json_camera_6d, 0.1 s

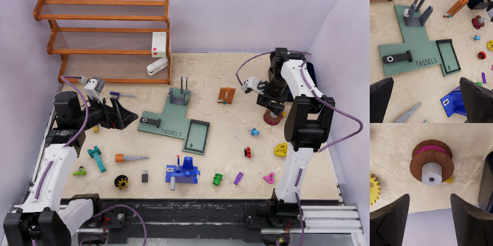R 358 -63 1040, -1 49 87, 29 -83 47, 55. L -197 -33 876, 64 -42 64, 75 16 -64, 90. Camera 966, 1 -48 -88
{"right": {"position": [0.358, -0.063, 1.040], "rotation": [-0.956, -0.257, 0.140, 0.293, -0.830, 0.474], "gripper": 0.055}, "left": {"position": [-0.197, -0.033, 0.876], "rotation": [-0.163, -0.895, -0.415, 0.748, 0.163, -0.644], "gripper": 0.090}}

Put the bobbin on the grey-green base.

{"right": {"position": [0.360, -0.061, 1.060], "rotation": [-0.958, -0.256, 0.126, 0.286, -0.850, 0.442], "gripper": 0.054}, "left": {"position": [-0.197, -0.033, 0.875], "rotation": [-0.163, -0.895, -0.415, 0.748, 0.162, -0.644], "gripper": 0.090}}
